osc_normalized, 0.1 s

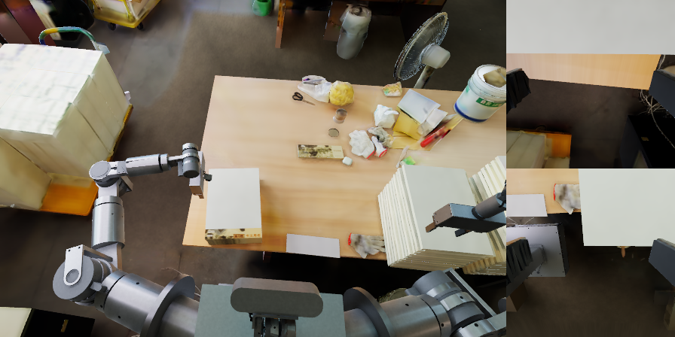R 296 -602 460, 1 6 -100, -6 -100 -6, 96. L 511 311 251, 0 -1 -100, -99 -10 0, 96. Camera -85 42 1425, 52 3 -85, 7 -100 1

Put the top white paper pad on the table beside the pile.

[0.035, 0.056, 0.005, 0.001, -0.019, 0.060, -0.98, -0.063, 0.016, -0.050, 0.031, 0.003, -0.002, -1.00]
